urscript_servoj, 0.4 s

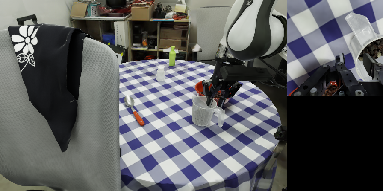R joints -35 38 7 -140 6 182 23, 409 -200 74, 8 5 -100, 85 52 10, 37. Camera 386 416 462, 38 -76 -53, -90 -44 -1
servoj([-0.6161, 0.6682, 0.1231, -2.4486, 0.0990, 3.1763, 0.4070])
rq_move(147)

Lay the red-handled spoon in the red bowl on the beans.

servoj([-0.6233, 0.6679, 0.1304, -2.4455, 0.0935, 3.1641, 0.4069])
rq_move(148)
